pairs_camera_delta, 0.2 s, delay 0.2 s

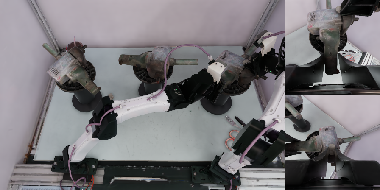R 417 -127 816, -40 -44 80, 80 -60 7, 24. L 300 -33 852, 77 -34 54, 63 57 -53, 47. Camera 967, -4 -52 -85

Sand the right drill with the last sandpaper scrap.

R: position x=-11 y=-4 z=+17 rotation rx=-2.2 ry=+0.8 rz=-1.9 grip=-24 | L: position x=-2 y=-1 z=+1 rotation rx=-0.1 ry=-0.5 rz=+0.2 grip=-46
